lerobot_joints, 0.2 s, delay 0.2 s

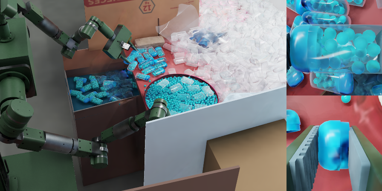R joints 145 -95 -70 -84 -23 113 -7, 611 -407 51, 32 -11 -94, -32 -95 0, 21. L joints -124 -82 141 -122 -4 116 1, 544 238 88, 58 1 -81, -65 -60 -48, 68. Camera 173 -1547 1461, 17 72 -67, 97 -24 0
{"right_j1.pos": 144.5, "right_j2.pos": -94.8, "right_j3.pos": -69.8, "right_j4.pos": -83.8, "right_j5.pos": -23.3, "right_j6.pos": 113.3, "right_j7.pos": -6.8, "right_grip.pos": 25, "left_j1.pos": -124.3, "left_j2.pos": -82.4, "left_j3.pos": 140.6, "left_j4.pos": -121.9, "left_j5.pos": -3.7, "left_j6.pos": 115.7, "left_j7.pos": 1.0, "left_grip.pos": 79}

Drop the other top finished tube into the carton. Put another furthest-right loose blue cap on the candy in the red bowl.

{"right_j1.pos": 144.6, "right_j2.pos": -94.8, "right_j3.pos": -69.8, "right_j4.pos": -83.8, "right_j5.pos": -23.3, "right_j6.pos": 113.3, "right_j7.pos": -6.8, "right_grip.pos": 11, "left_j1.pos": -111.8, "left_j2.pos": -90.6, "left_j3.pos": 136.2, "left_j4.pos": -126.7, "left_j5.pos": 9.2, "left_j6.pos": 111.9, "left_j7.pos": 14.8, "left_grip.pos": 53}
